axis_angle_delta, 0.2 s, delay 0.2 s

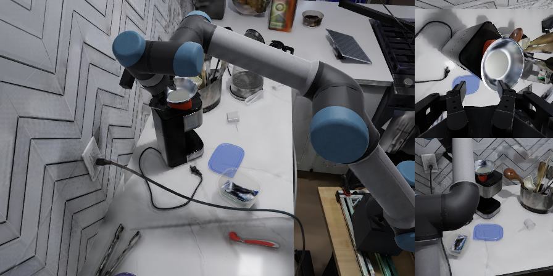R 750 -72 362, -12 -51 -85, -13 -84 52, 50. Camera 500 686 976, 12 -69 -71, -99 -17 -1

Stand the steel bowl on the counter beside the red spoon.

position: 0.7 -1.3 -1.8; rotation: 0.98 0.22 0.01 0.7; gripper: 3.6
